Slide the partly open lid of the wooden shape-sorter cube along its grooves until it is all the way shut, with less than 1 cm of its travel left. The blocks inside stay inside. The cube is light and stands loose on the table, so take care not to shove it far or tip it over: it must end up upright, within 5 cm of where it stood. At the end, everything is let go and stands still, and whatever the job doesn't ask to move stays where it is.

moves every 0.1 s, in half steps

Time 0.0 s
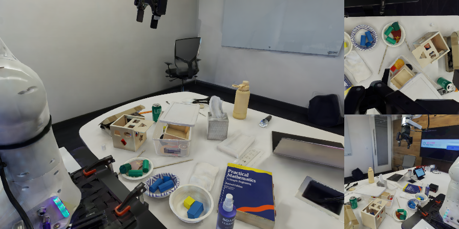C526 R481508429473596505442480579088e418445337

R500510506500502500460
R499522512498506498460
R497552530498514496460
R496580546496522494460
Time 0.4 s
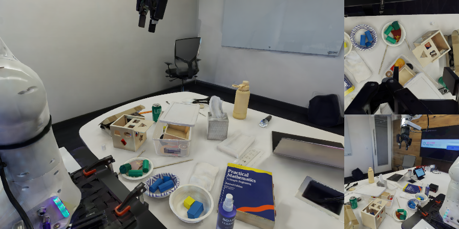C526 R481511430474597505444481580060e419445338

R491616564494532492460
R491642576492540492460
R488658582492544492460
R488666582492546492466
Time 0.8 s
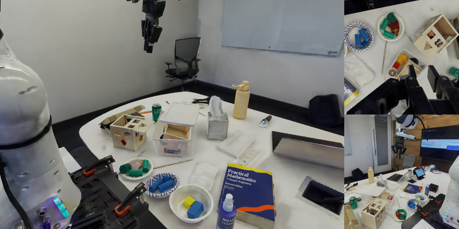C526 R480531441479598505458486590019e422445343

R491666580492548490476
R493666578492548490486
R495664576492548490500
R497666574491546488500
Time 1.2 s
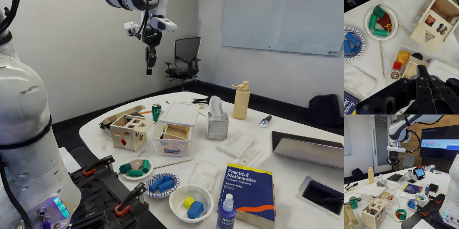C526 R478555453485599506479491597000e429447354

R499668570491546488500
R499670570491546488500
R499672568490546490500
R499674566492546490500
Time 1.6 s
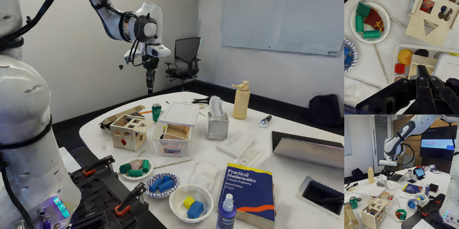C526 R477580462491600504501496600000e439452369

R501674564492546490500
R505674562492548490500
R512660551492542490500
R514646543494538490500
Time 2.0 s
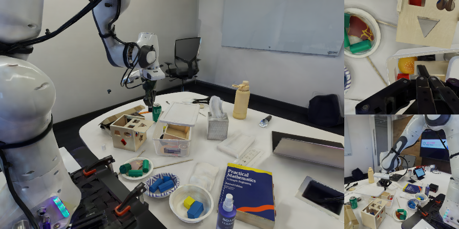C526 R475605468496600501522500598000e447462384

R517608531496528490500
R517576525496522492500
R515538519498514494500
R515512515500508494500
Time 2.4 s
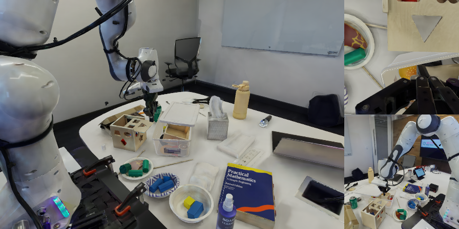C526 R476618470498600499532502595000e449470393

R515498513500504494500
R514494509500504494500
R512496507
R510498504
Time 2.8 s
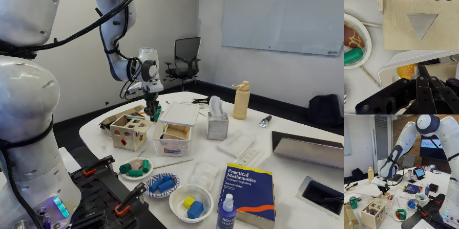C526 R477618471499600500533501594000e449470394

R506498502
R504500502
hold
hold
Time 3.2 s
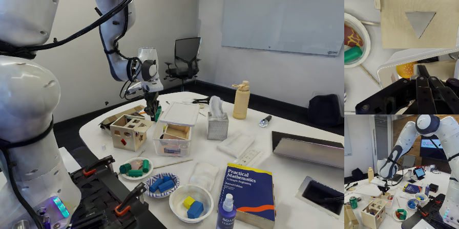C526 R477617472500600499534500594000e448470394

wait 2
R498512500
R498522502
R496542504
R496560506
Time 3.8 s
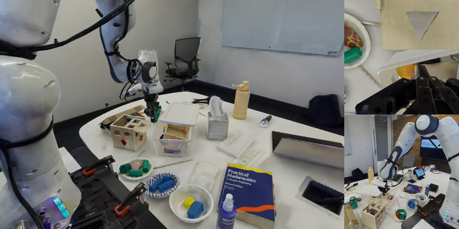C526 R477620471500600499534501594000e449472396

R494562508
R492556510502498500500
R485542513
R481528515
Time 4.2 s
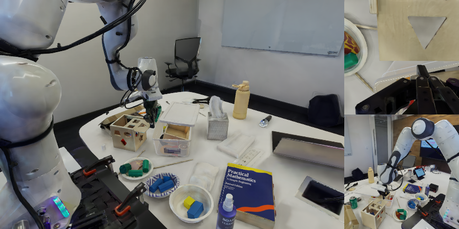C526 R475628472500600499533501594000e449477400

R475516515
R471510517
R469506517
R465506517
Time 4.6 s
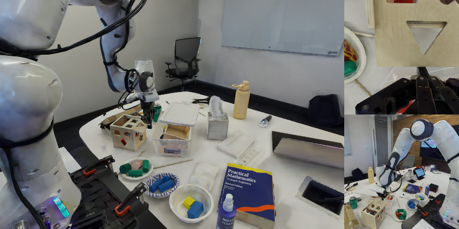C526 R471630474500600499533501594000e448478401

R465508515
R463508514
R465510515
R465510515
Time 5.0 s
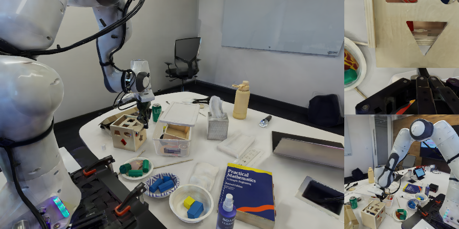C526 R466631476500600499533500595000e446479403

R465508515
R467508515
R474506511
R478506509
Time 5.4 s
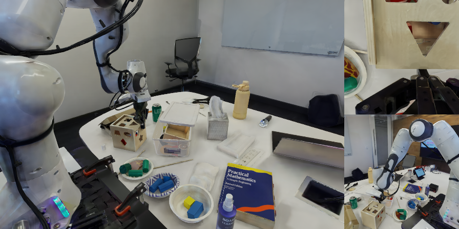C526 R462632477500600499532500595000e444479404

R486504507
R492504506
R496502504
R498502502
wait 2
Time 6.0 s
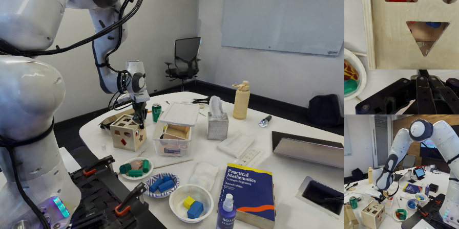C526 R461632478501600499532500595000e443479404

hold
R506496498500502502540
R514490495500500502540
R524458491500500502540
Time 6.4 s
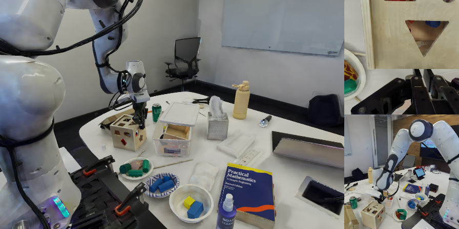C526 R462632478501600500533500594016e443479404

R531430487500500502540
R527392487500500502540
R517362481498498504540
R505352474496496504540
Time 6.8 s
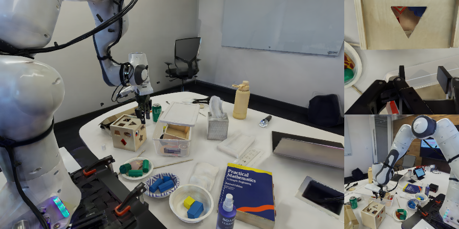C526 R466623480502600502535498594050e444475401

R495354468496496506537
R488384463496496506527
R486416461496496508518
R484452461496494508508
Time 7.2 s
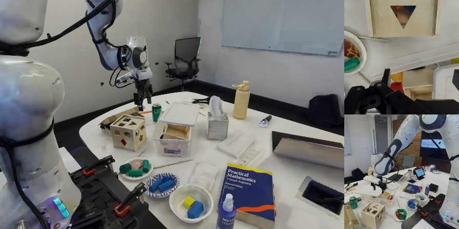C526 R468605481503600502535497594087e440466392

R486476463496494508500
R487488467496494508500
R487490471496496508500
R489488474496496508500
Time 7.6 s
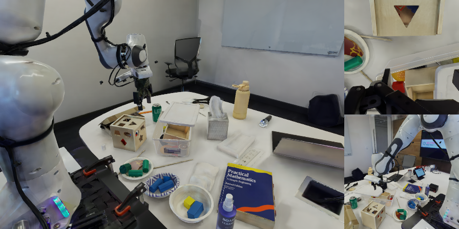C526 R467604479503600501535498594087e440464391

R489488476496496508500
R491488478498496506500
R495488484
R496492490
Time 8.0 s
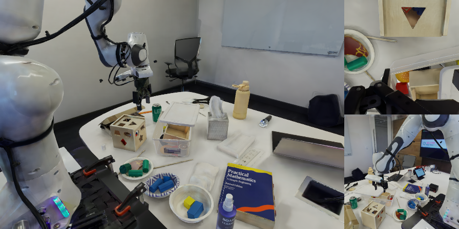C526 R466603477500600500533500594087e440463389

R496496496
hold
hold
R502504504
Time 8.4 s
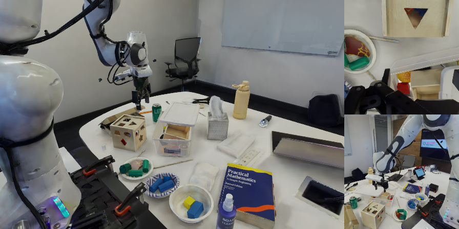C526 R465602476499600500533500594087e440462388

R502504504
R502504504
R502504504
R502504504
R502504504
R502504504
R502504504
R502504504
R502502504
R502502504
R502500504
R502500506
R504500506
R502500504
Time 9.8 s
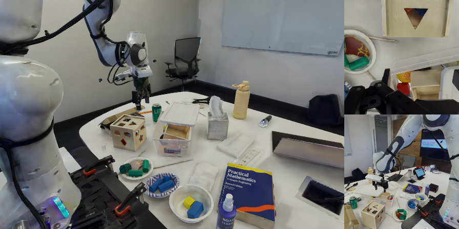C526 R466602476499600500533500594087e440462388

hold
hold
hold
hold
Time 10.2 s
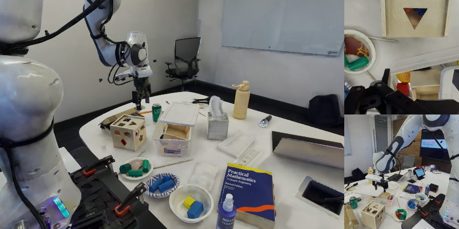C526 R466602476499600500533500594087e440463388

done
